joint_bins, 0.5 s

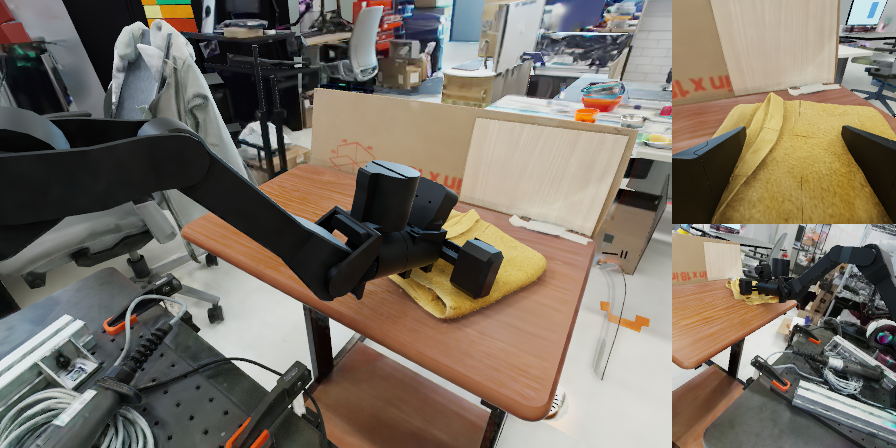R joints -15 147 92 37 -2 0, 641 -170 33, 93 -22 -29, -23 -97 -1, 86. Camera 205 -332 341, 62 57 -53, 64 -76 -6

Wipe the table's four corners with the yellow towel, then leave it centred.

122 142 158 111 103 121 255
